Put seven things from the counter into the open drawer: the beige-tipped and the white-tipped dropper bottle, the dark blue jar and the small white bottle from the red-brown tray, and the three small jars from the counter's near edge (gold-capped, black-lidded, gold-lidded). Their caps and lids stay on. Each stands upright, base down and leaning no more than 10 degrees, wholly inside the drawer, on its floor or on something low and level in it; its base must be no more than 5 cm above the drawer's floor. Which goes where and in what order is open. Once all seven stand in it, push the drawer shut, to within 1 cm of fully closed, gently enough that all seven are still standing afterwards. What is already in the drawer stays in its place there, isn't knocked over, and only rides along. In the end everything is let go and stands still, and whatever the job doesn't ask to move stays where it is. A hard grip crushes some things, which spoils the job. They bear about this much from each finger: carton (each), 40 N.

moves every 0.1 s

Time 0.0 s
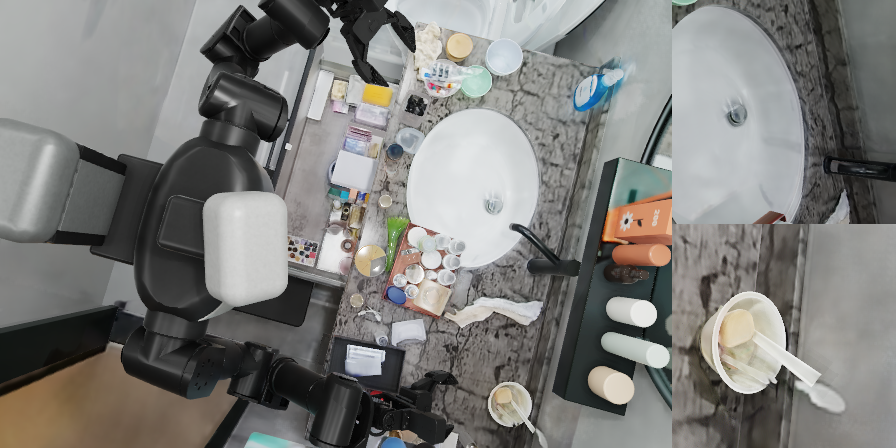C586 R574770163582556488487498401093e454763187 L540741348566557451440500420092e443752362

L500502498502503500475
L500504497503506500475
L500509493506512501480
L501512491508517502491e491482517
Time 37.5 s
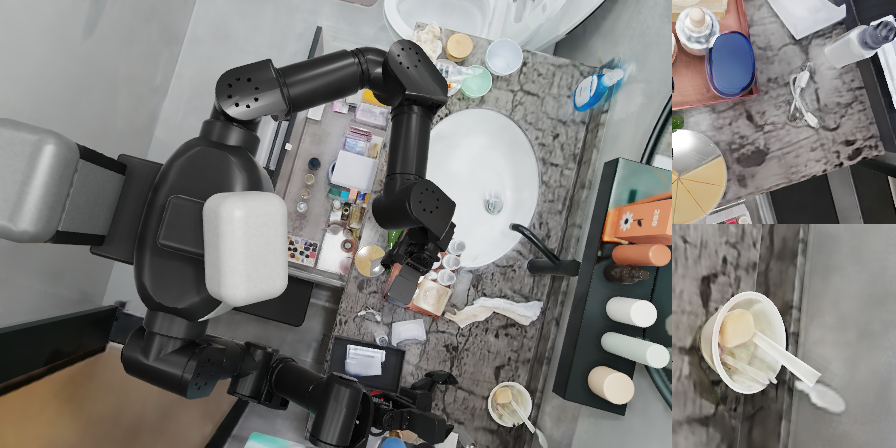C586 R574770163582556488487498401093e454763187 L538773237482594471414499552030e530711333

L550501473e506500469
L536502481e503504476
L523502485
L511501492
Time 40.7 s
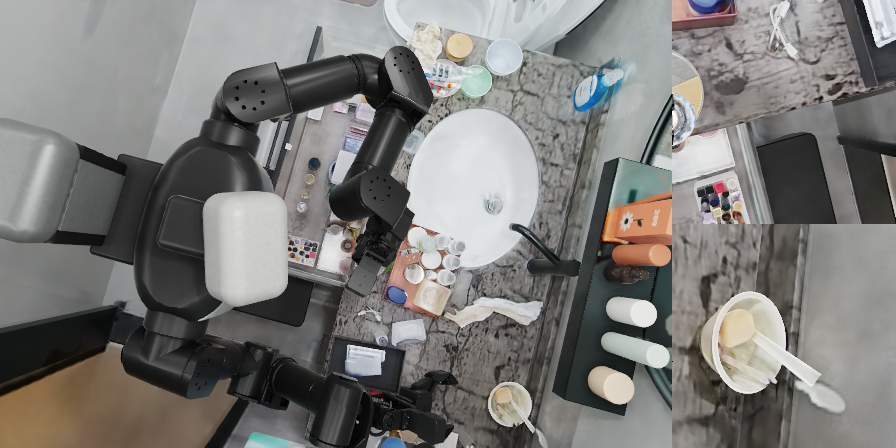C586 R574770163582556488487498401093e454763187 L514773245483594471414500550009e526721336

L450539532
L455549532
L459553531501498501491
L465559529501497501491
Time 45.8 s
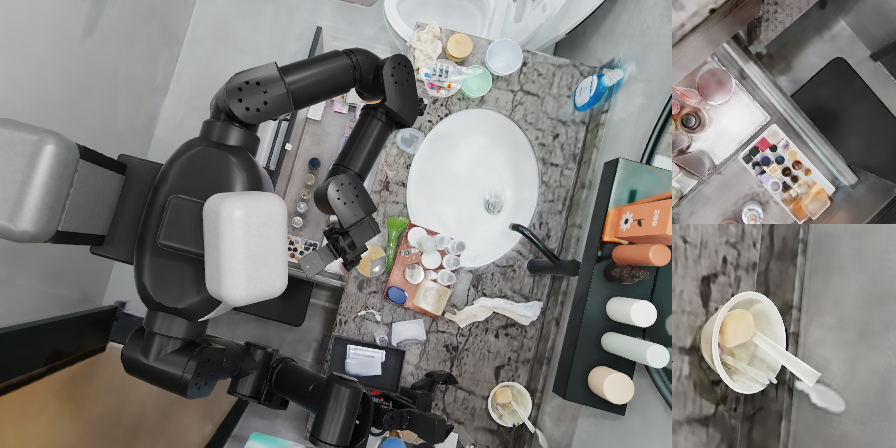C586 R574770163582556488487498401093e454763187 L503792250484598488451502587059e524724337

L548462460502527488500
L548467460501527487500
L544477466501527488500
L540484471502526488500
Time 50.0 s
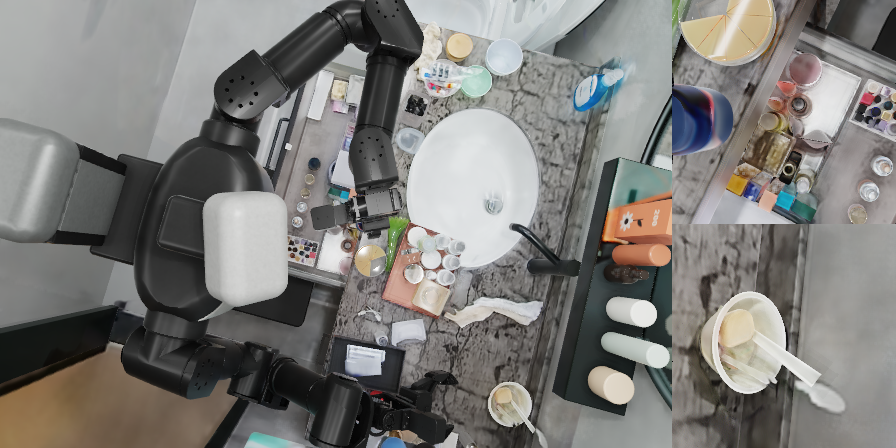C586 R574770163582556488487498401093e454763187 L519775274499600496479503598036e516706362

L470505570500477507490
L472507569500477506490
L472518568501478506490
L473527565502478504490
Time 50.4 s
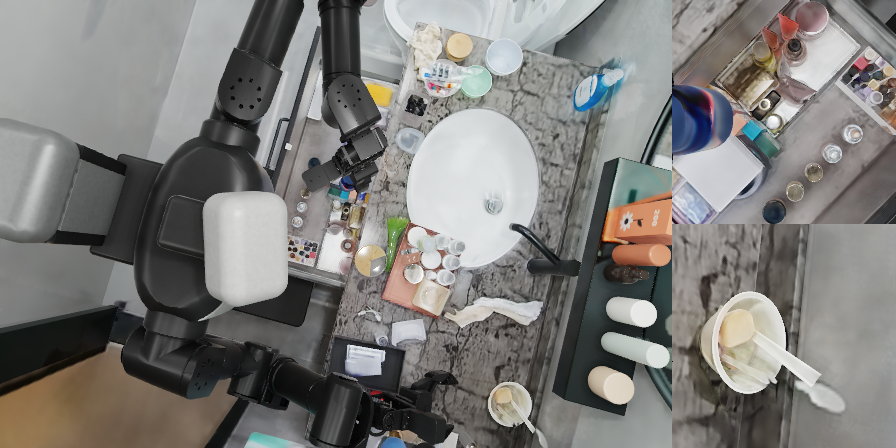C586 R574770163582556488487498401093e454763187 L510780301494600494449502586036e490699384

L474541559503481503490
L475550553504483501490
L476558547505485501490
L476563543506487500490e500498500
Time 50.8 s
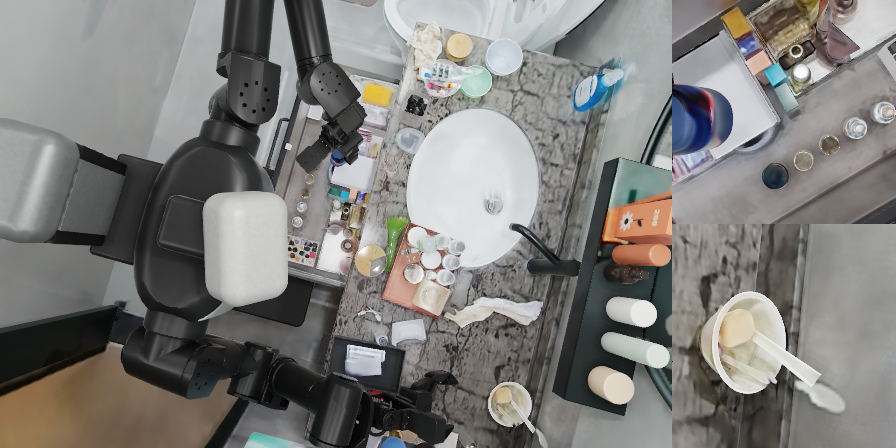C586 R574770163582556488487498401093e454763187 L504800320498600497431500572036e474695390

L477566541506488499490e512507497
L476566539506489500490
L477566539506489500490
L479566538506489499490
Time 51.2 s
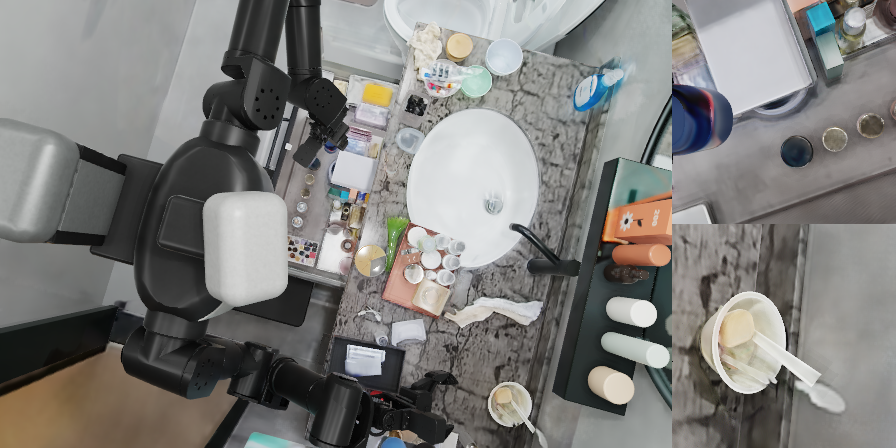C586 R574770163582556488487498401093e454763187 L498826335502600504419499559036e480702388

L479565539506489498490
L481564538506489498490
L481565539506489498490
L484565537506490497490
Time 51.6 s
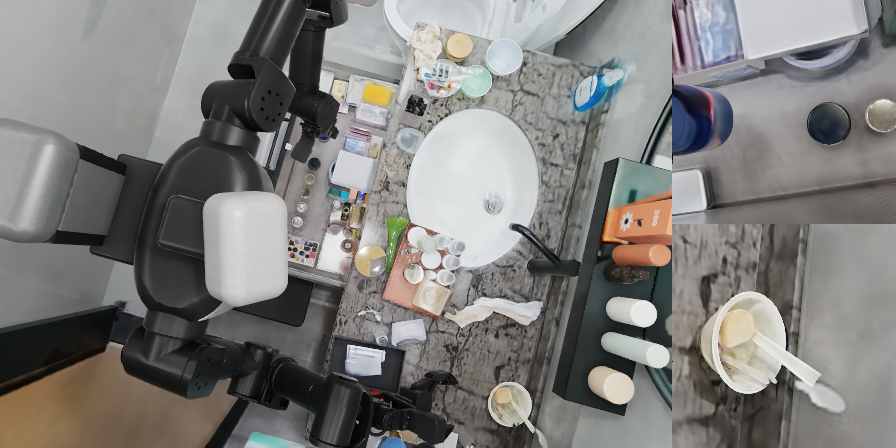C586 R574770163582556488487498401093e454763187 L491852350505599512410499544036e486717382

L487567531505492498490
L492570523504494498490e494551478
L497565512502497499490e489549477
L496558506
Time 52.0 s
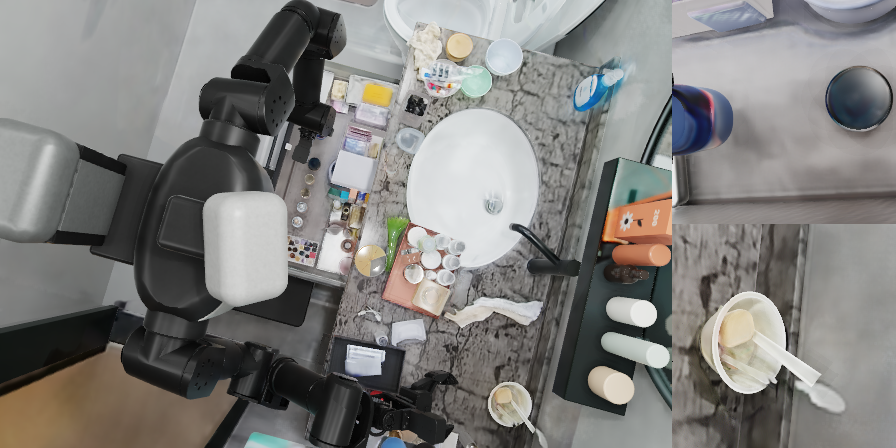C586 R574770163582556488487498401093e454763187 L488879358506599516408499538036e485735374

L500542502
L501529502
L500520501
L500516501
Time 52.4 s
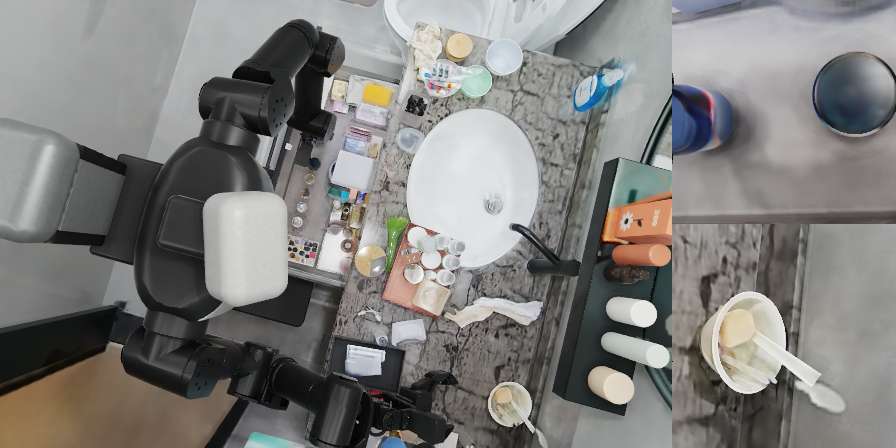C586 R574770163582556488487498401093e454763187 L488890358506599516407499538036e484744367

L500509501
L500503501
L500500500
L500500500
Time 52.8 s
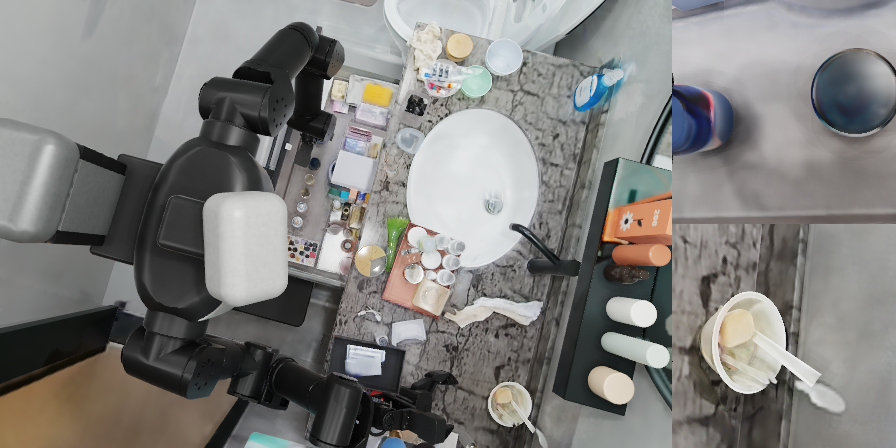C586 R574770163582556488487498401093e454763187 L488891358506599516407499538036e484745366

hold
hold
hold
L501500500500500500521
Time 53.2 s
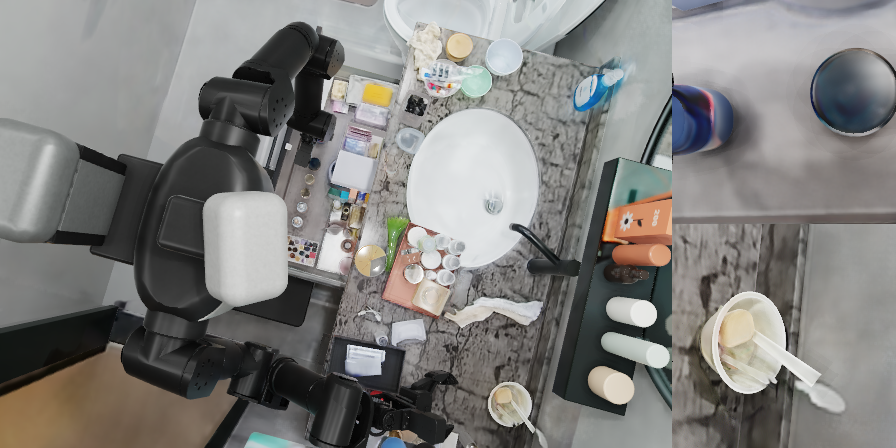C586 R574770163582556488487498401093e454763187 L488891358506599516407499538037e484744367

L500500500500500500521
L500492500500500500517
L500483500500500500507
L501465500
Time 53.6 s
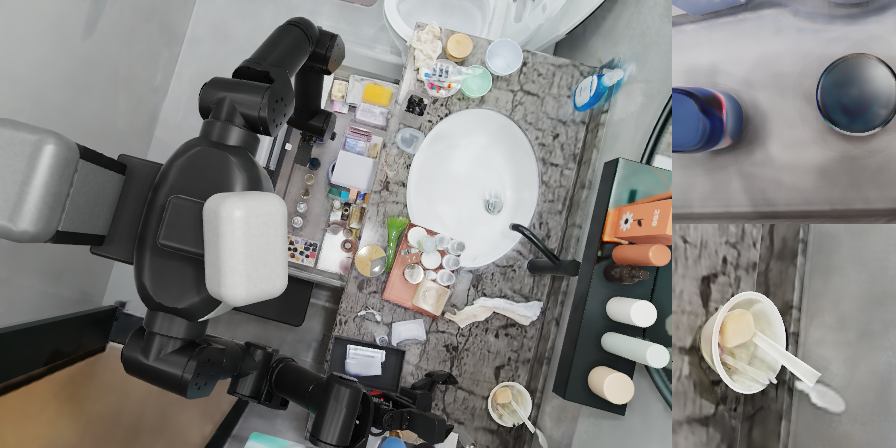C586 R574770163582556488487498401093e454763187 L488886358506598517407499538055e484740370

L500452499
L503440492498502501475
L505433485496504502475
L512434474494507503480
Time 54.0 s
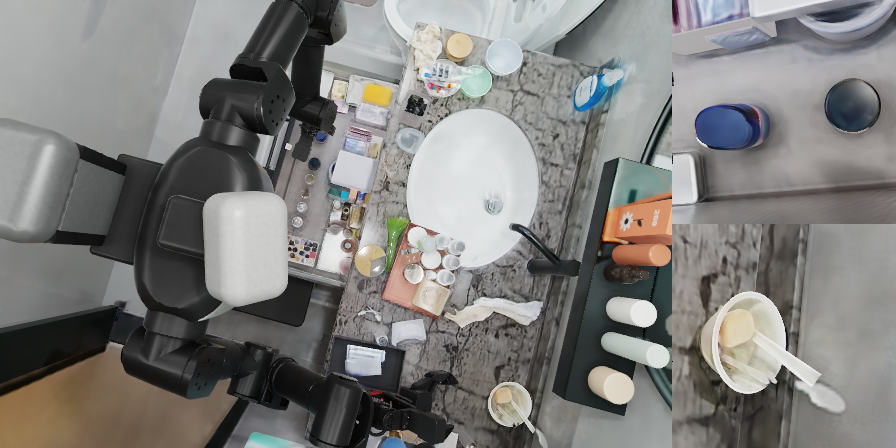C586 R574770163582556488487498401093e454763187 L490862354504599513409498542035e485723380

L516438468493509505493
L520441461491510505500
L522441461491510504500
L523442461491510504500
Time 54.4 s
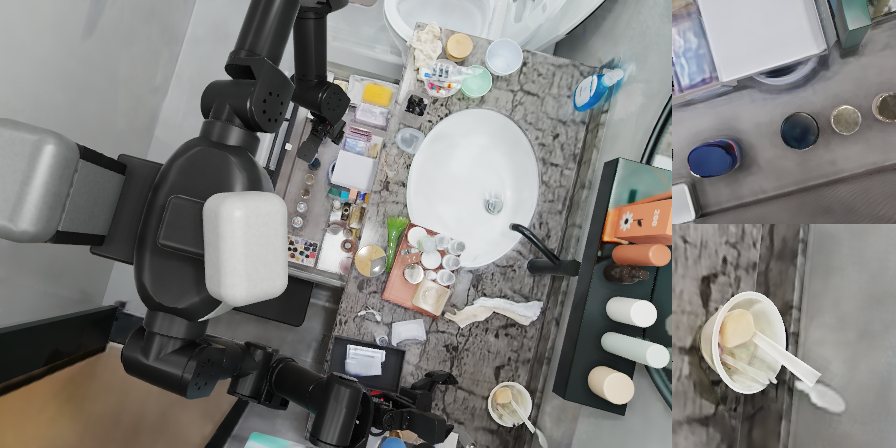C586 R574770163582556488487498401093e454763187 L496838339496600502417495555031e483707386

L524442460491510504500
L526441460491511504500
L526441460491511504500
L528442460492511502500
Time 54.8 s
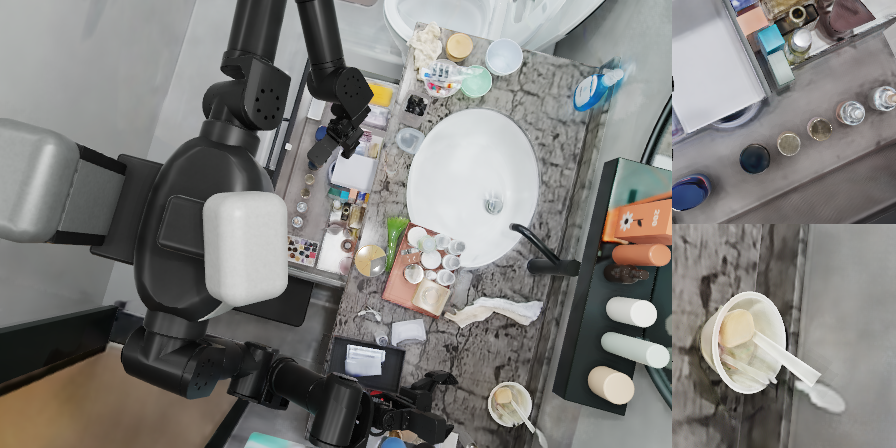C586 R574770163582556488487498401093e454763187 L503815324486599491427496568031e481697388

L528442458492511502500e508490498
L528446454493512501500e516501495
L530449452495512498500
L529455445497512496500
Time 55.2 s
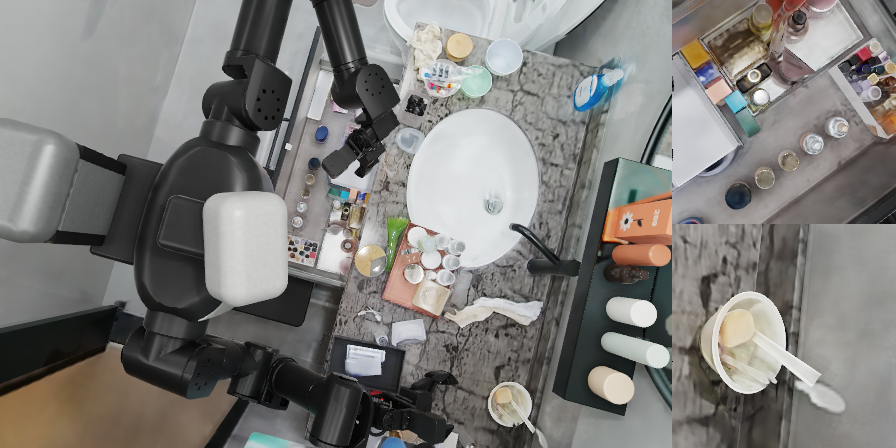C586 R574770163582556488487498401093e454763187 L513795306482598488439499579031e488700385

L530458442499513494500
L529461438500513493500
L529463438500512492500
L532468437500513492500
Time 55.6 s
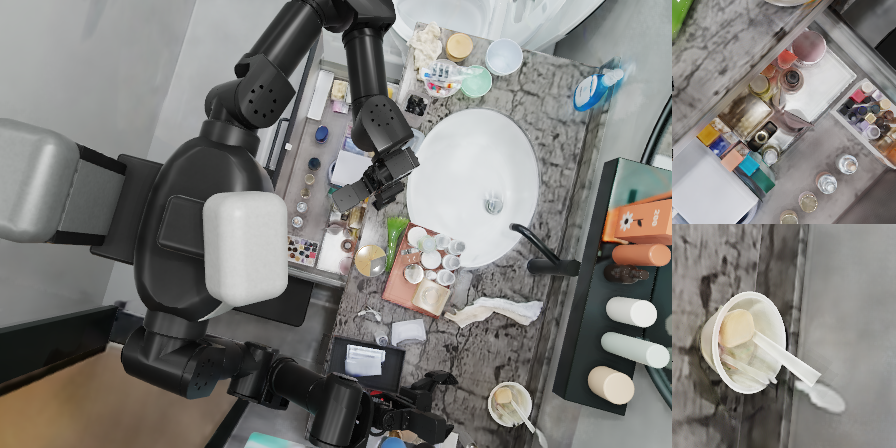C586 R574770163582556488487498401093e454763187 L524780284489599492454502589031e506715370

L535471438501514491500e550525439
L539481439502515491500
L541488440502515491500
L546496443503515491500
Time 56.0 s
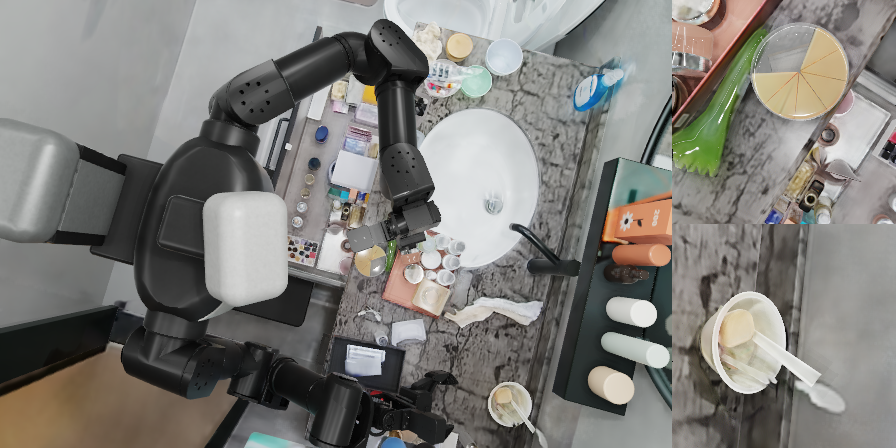C586 R574770163582556488487498401093e454763187 L540773260501600497474504597031e522720346

L548500445504515491500e530482441
L544502452504513492500e524476447
L542501458504512492500
L530502470503509495500
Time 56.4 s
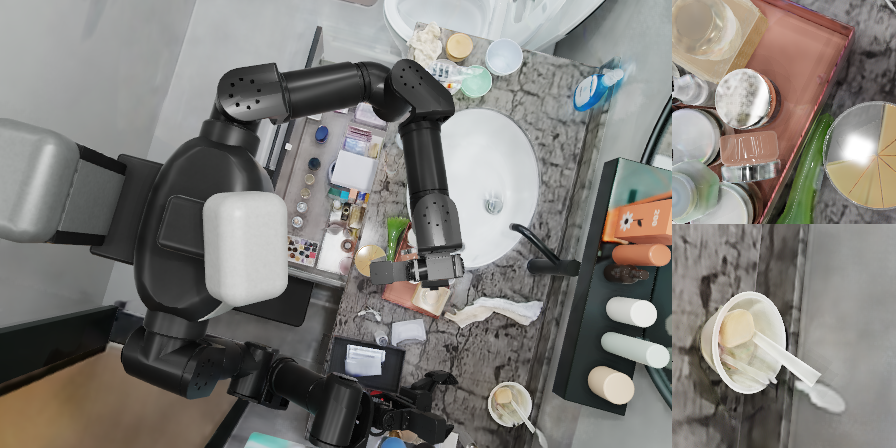C586 R574770163582556488487498401093e454763187 L557774241511599500493501600031e531714326

L520501479502506496500
L510500490501503498500e504487489
L503500497e503490497
L503500501
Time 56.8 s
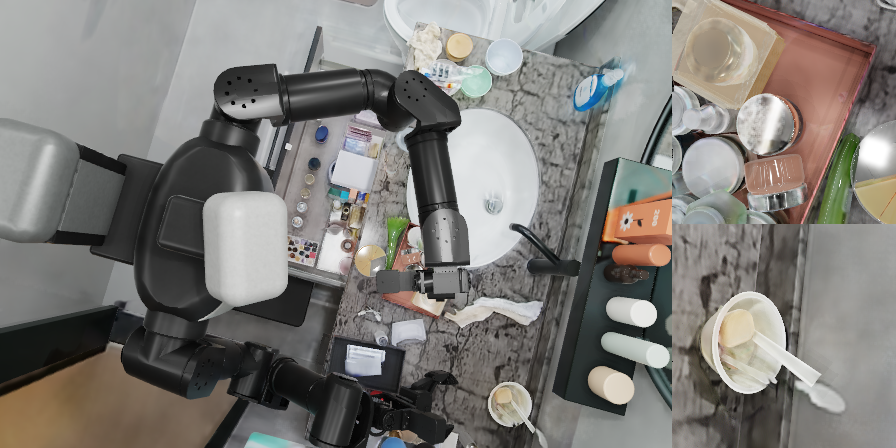C586 R574770163582556488487498401093e454763187 L560774237514599500498500600031e532710320

hold
hold
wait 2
L501511499
L503522499
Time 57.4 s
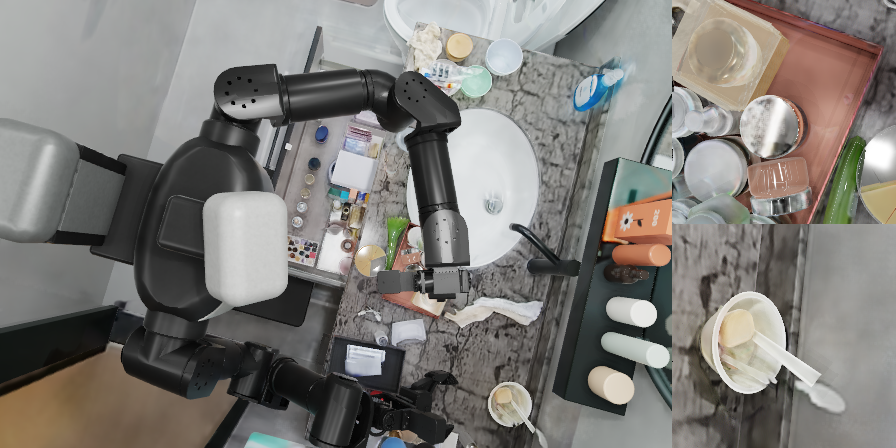C586 R574770163582556488487498401093e454763187 L562776236514599500497500600031e532711320

L503530501
L503530501
L502527501e499503498
L501523502e500502498
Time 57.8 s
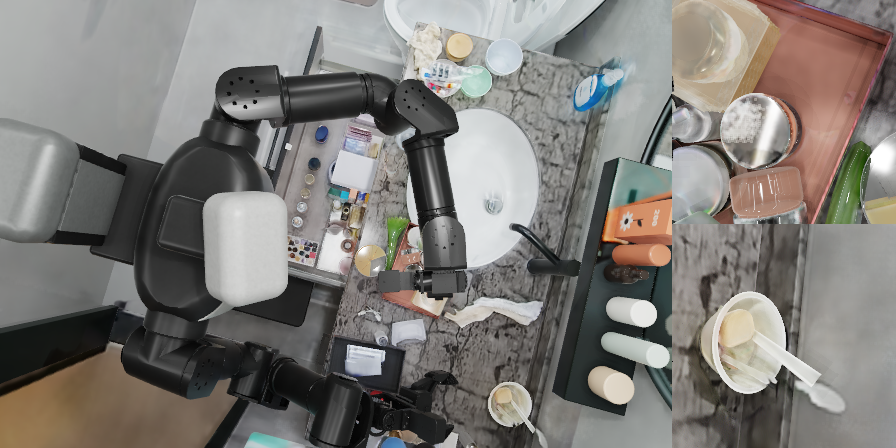C586 R574770163582556488487498401093e454763187 L563787236514599500498500600031e531714319

L502513503501499500477
L501505501500499500477
L499502500500500500483
L499501500500500500491
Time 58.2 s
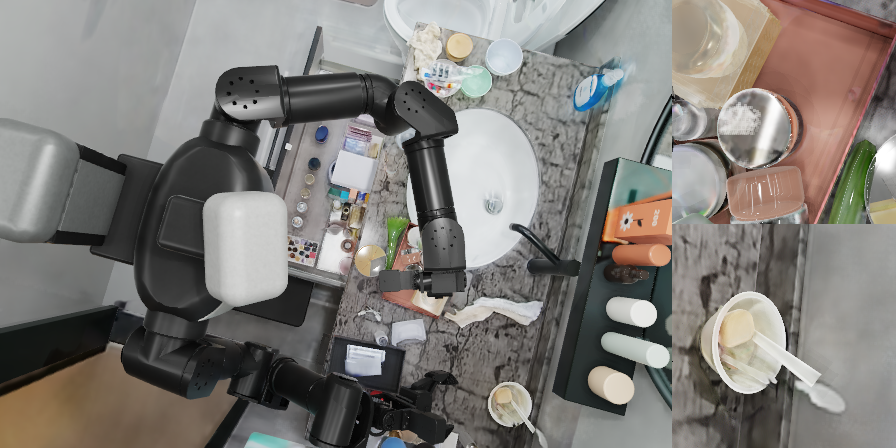C586 R574770163582556488487498401093e454763187 L563789236514599500497500600018e531714319

L499501500500500500491
L499501501500500500491
hold
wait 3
L500488500
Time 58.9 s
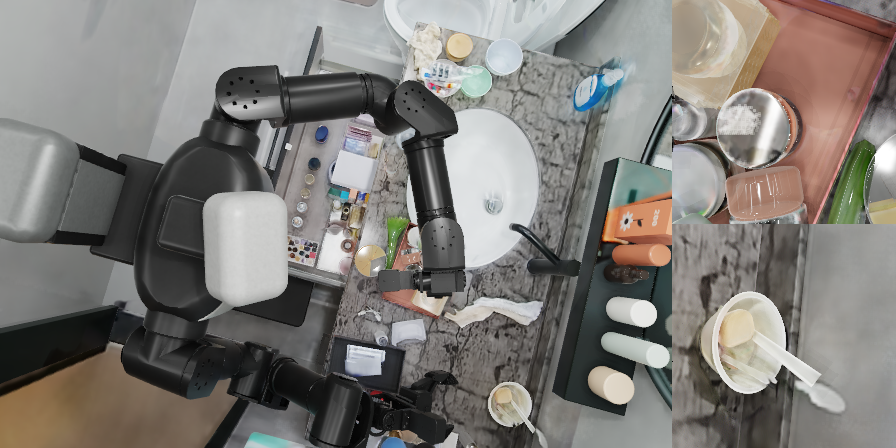C586 R574770163582556488487498401093e454763187 L563789237514599501497500600018e531714319

L500476500
L502453498
L503439498
L494440510498497500490
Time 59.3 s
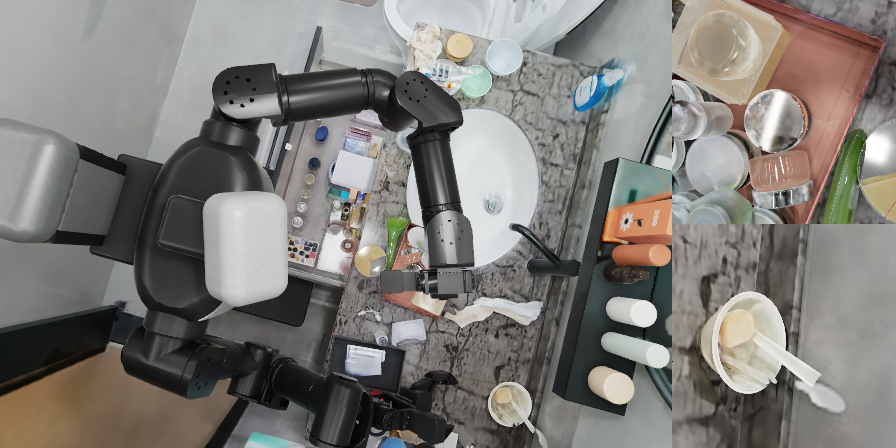C586 R574770163582556488487498401093e454763187 L561772238513599501496499600018e532708322

L483448524498494502490
L469472541498491504490e494483548
L460489549497488504490e487487559
L456500557498488504490
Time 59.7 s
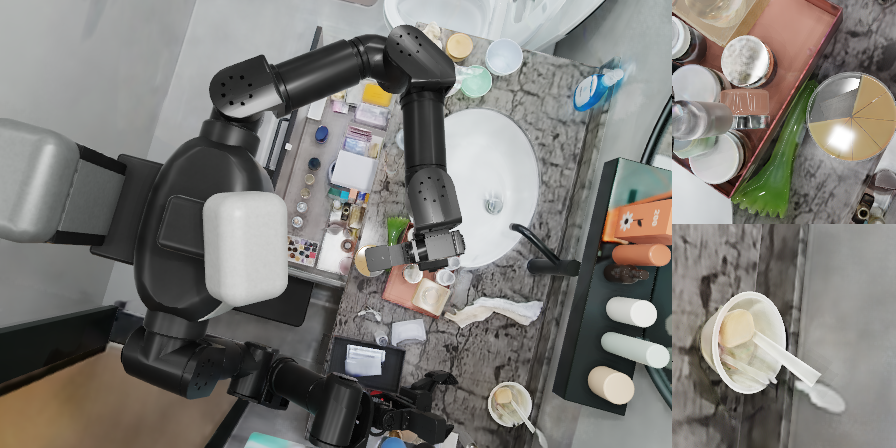C586 R574770163582556488487498401093e454763187 L548763255506600500481501598018e529703340

L455500556498489505490
L454500556498488506490
L455500555498488505490
L455500555498488505490
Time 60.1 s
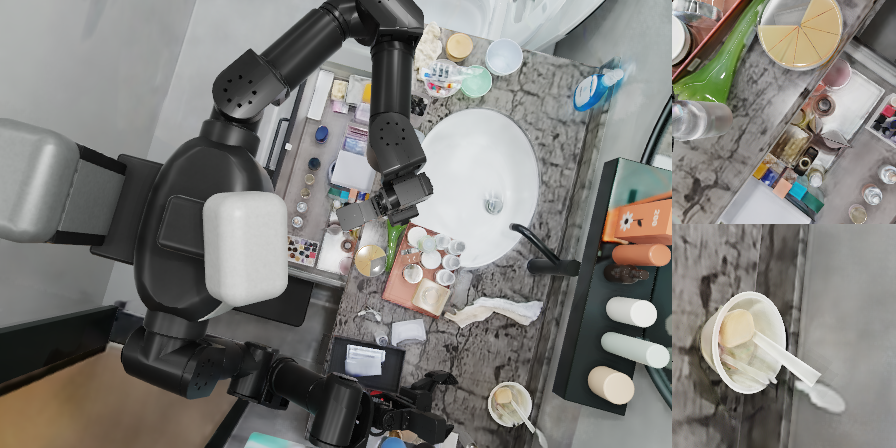C586 R574770163582556488487498401093e454763187 L530763278498600498464501593018e515702364

L455500556498488505490
L457506556498487504490
L458512556499486504490
L460525553501486503490
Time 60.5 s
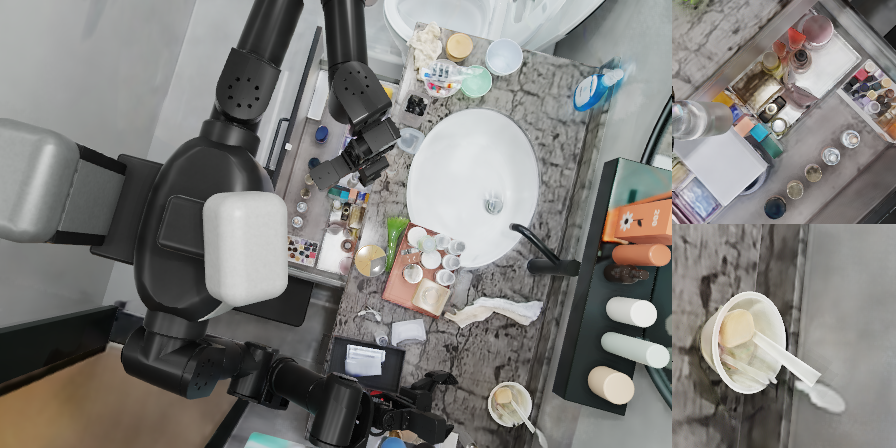C586 R574770163582556488487498401093e454763187 L513767300493600494447501585018e490697384

L464536549502486502490
L467549542503487501490
L471557537503487500490
L471563532504488501490
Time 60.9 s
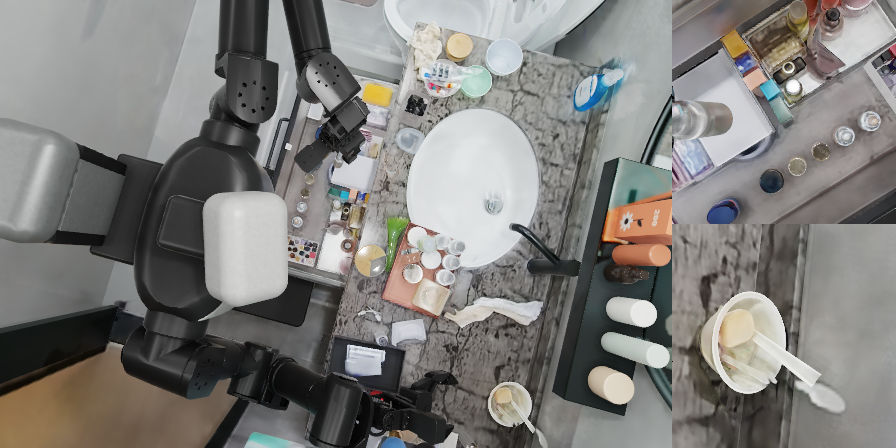C586 R574770163582556488487498401093e454763187 L504787316497600496432501573018e472692390

L474566530505488501490
L475567527505489500490e522516496
L475567526505489500490e525525494
L475567526504490500490
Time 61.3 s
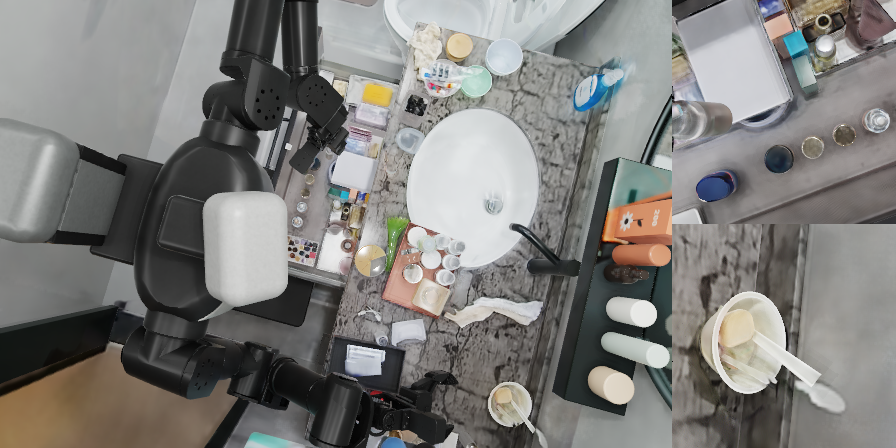C586 R574770163582556488487498401093e454763187 L497814327501600501421500561018e478698388

L478567526504490499490
L479567527505489499490
L480567525505490498490
L483566525505490497490
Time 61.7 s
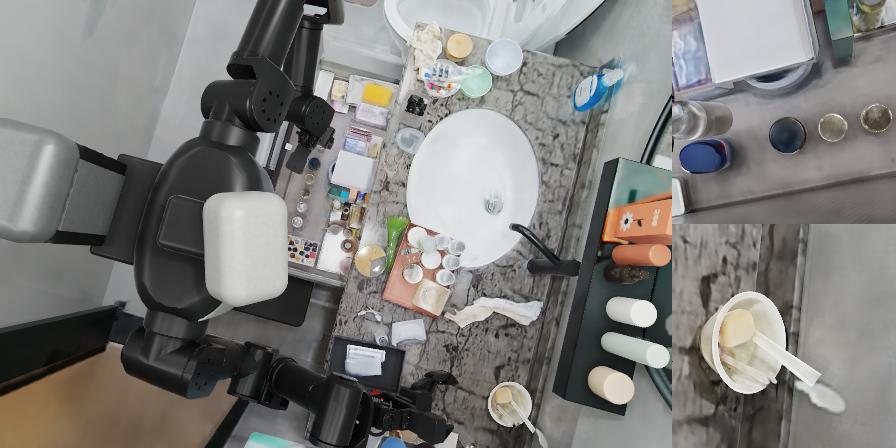C586 R574770163582556488487498401093e454763187 L489841337504600507412500547018e485715383

L484566525505490498490
L491567518504493498490
L496569512503495498490e490548479
L499563505501498499490e486543479
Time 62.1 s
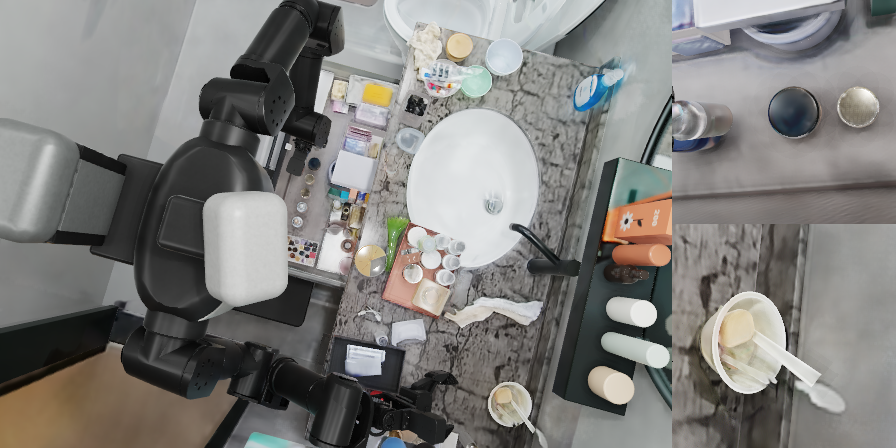C586 R574770163582556488487498401093e454763187 L484868344505599512408499539018e485732376

L499555503
L503539501
L504526500
L504518500
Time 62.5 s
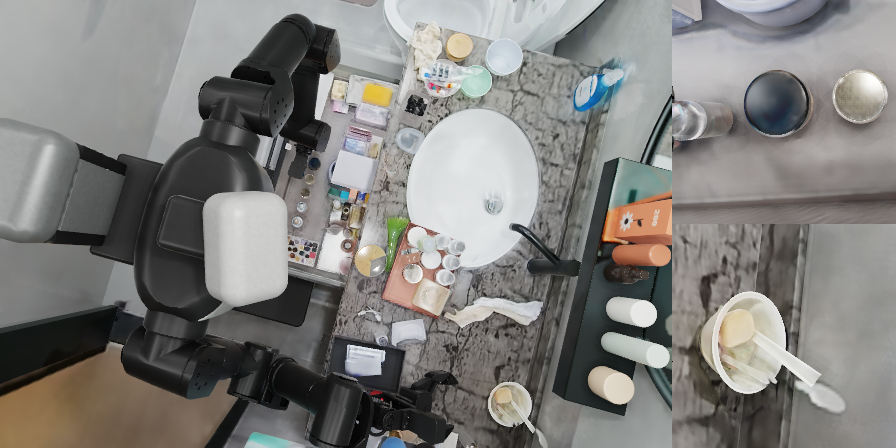C586 R574770163582556488487498401093e454763187 L484882345505599513408499539018e482742369

L503515499
L503509498
L503503498
L503500498
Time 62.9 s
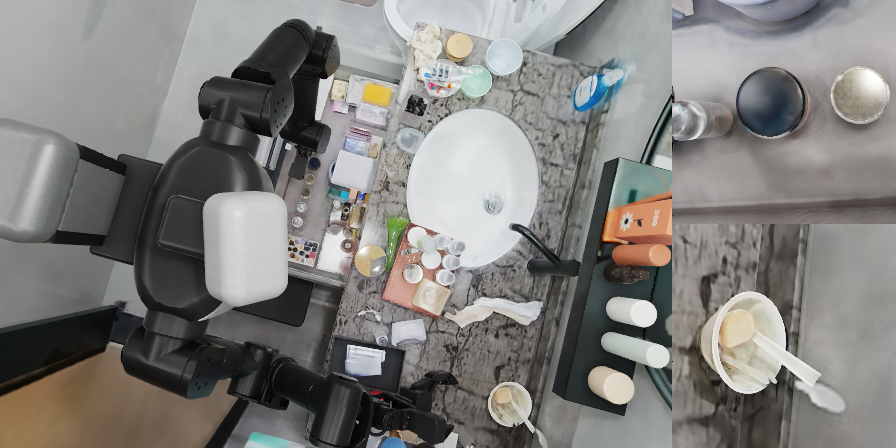C586 R574770163582556488487498401093e454763187 L484885345505599513408499538018e482744368

L503500498
L503500498
L503500498
L503500498
L502500499
L502500499
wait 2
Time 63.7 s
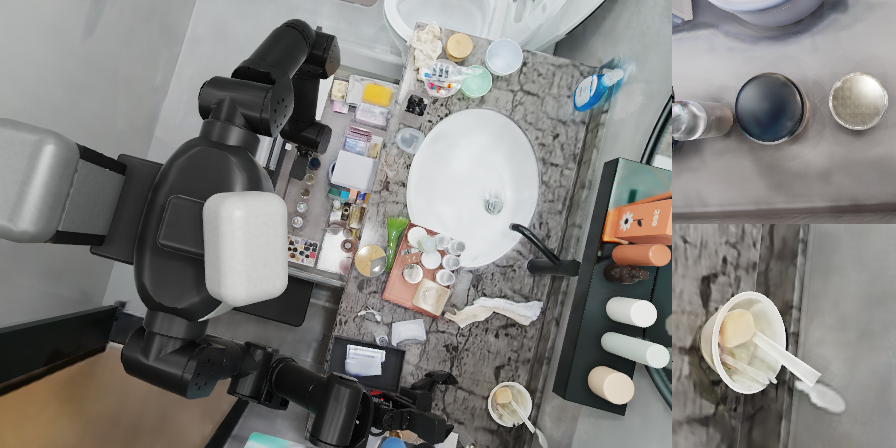C586 R574770163582556488487498401093e454763187 L485885345505599513408500538018e482744368

hold
hold
L500500500500500500521
L500500500500500500521
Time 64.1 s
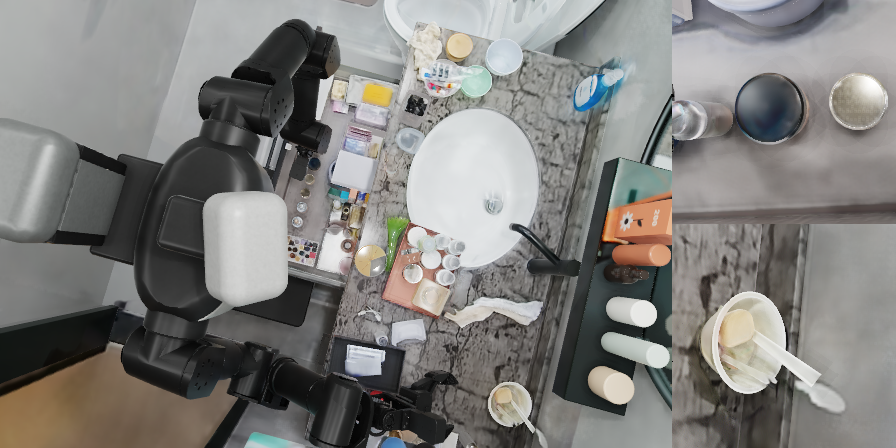C586 R574770163582556488487498401093e454763187 L485885345505599513408500538026e482744368

L500491500500500500517
L500482500500500500507
L499462501
L498448501
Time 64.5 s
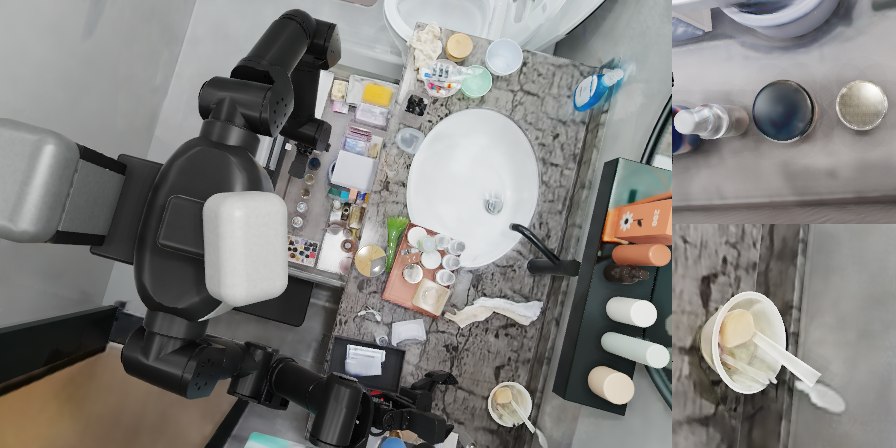C586 R574770163582556488487498401093e454763187 L485875345505599513408500538037e483737373

L494435498497498498462
L489428495494496497462
L474429495489494495472
L465433494485492492491
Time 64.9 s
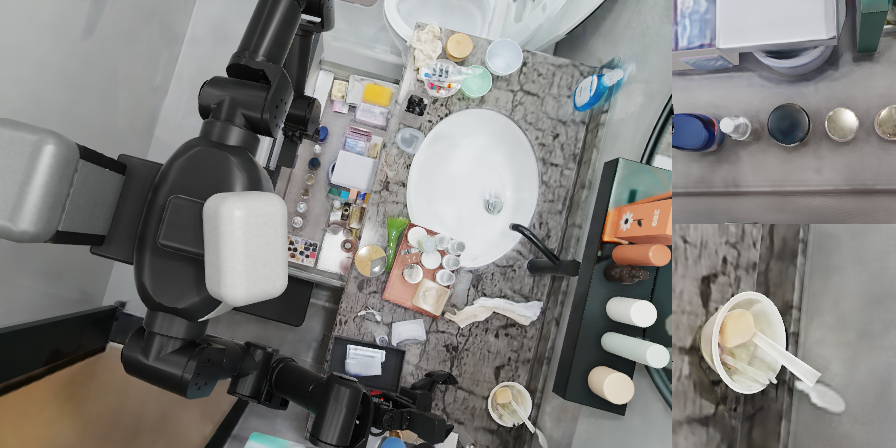C586 R574770163582556488487498401093e454763187 L480847342513599501406513531000e480718384

L442454501483496489500
L430474506483500484500
L414496515487502486500
L418509514488503487500
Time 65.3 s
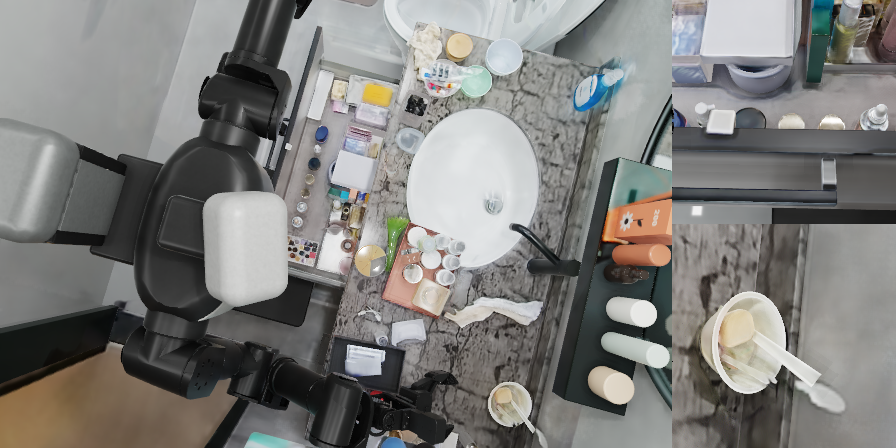C586 R574770163582556488487498401093e454763187 L458838343538589477413543524000e473713387

L441527505491503492500e465544492
L462541502496502496500e466541488
L488537498499500497500
L496529497
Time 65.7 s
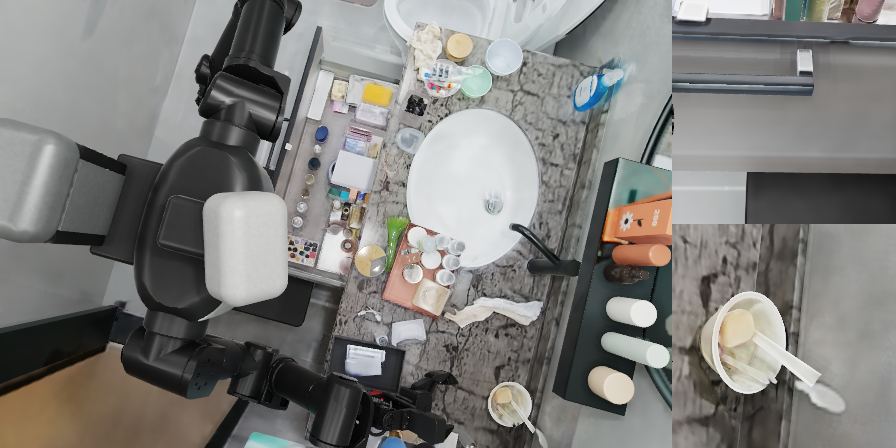C586 R574770163582556488487498401093e454763187 L444851343543585470416550523000e463728384

L500515499
L501505500
hold
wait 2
L505500499
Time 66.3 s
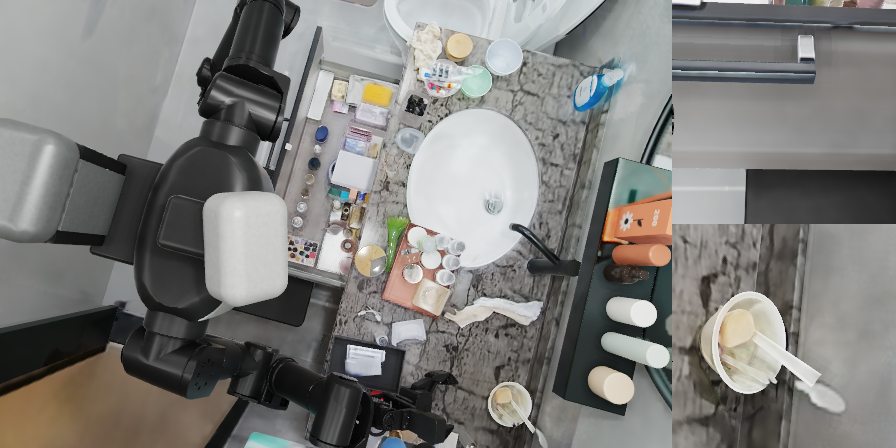C586 R574770163582556488487498401093e454763187 L445854343543585470417550523000e462730383

L510500497
L515500496
L516500496
L516499496
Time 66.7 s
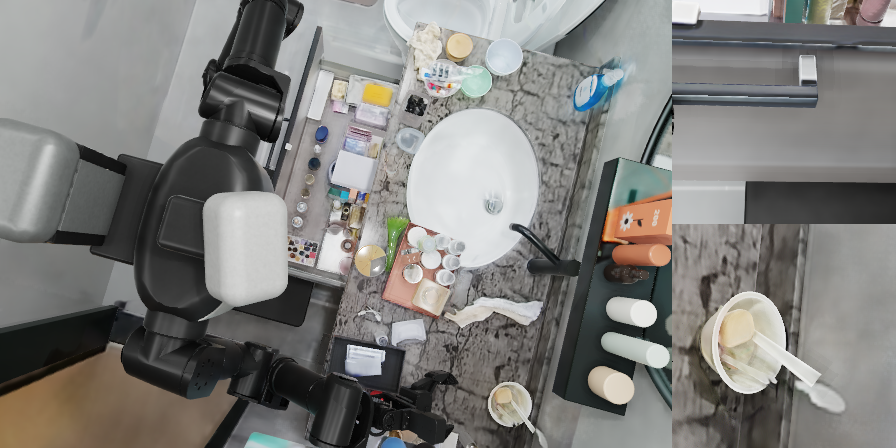C586 R574770163582556488487498401093e454763187 L449854341542586471416549523000e464729383

L516499496
L524499494
L533499491
L545498488499500496500
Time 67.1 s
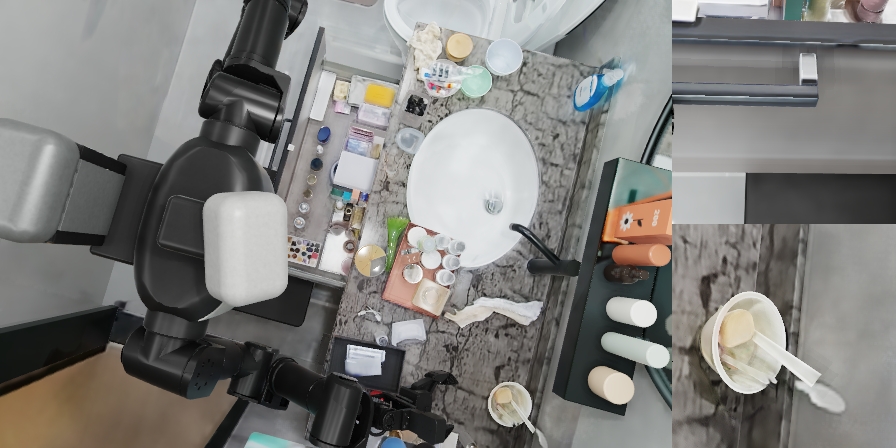C586 R574770163582556488487498401093e454763187 L452855341539588471414545524000e467727384

L553498486499500495500
L558498485498500494500
L559498484498500494500
L557497485499500495500
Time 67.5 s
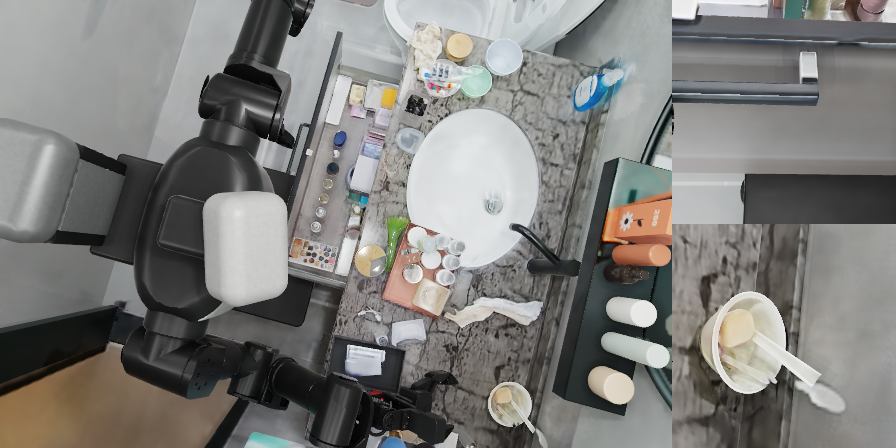C586 R574770163582556488487498401093e454763187 L468855336540587471415547523000e471724384

L555497486499500496500
L553496486499500496500
L552496487499500496500e504496501
L552496487499500496500e503497500
